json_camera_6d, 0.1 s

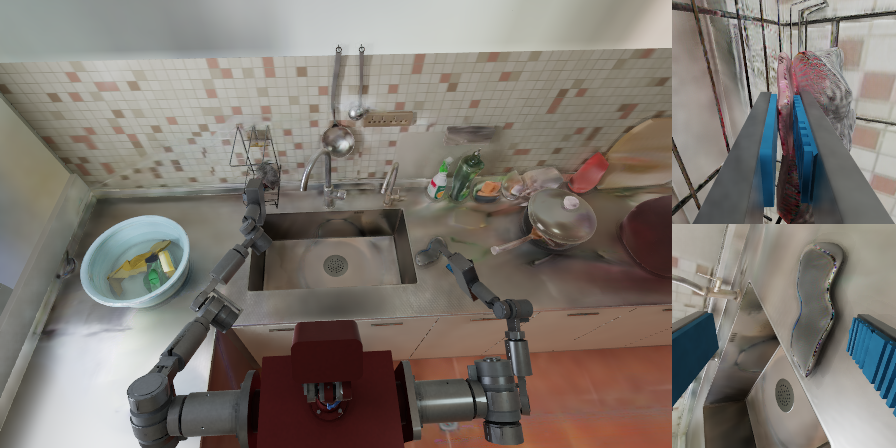R 400 125 1269, -24 -41 88, 45 76 47, 74. L -284 -137 1343, -3 -49 87, -1 -87 -49, 8. Camera 1413, 1 -56 -83
{"right": {"position": [0.400, 0.125, 1.269], "rotation": [0.859, -0.511, 0.004, 0.449, 0.758, 0.474], "gripper": 0.074}, "left": {"position": [-0.284, -0.137, 1.343], "rotation": [-0.999, 0.022, -0.026, -0.006, -0.871, -0.492], "gripper": 0.008}}

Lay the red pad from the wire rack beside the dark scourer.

{"right": {"position": [0.400, 0.126, 1.270], "rotation": [0.858, -0.513, 0.004, 0.451, 0.757, 0.473], "gripper": 0.074}, "left": {"position": [-0.289, -0.134, 1.335], "rotation": [-0.999, 0.027, -0.021, -0.013, -0.869, -0.495], "gripper": 0.000}}
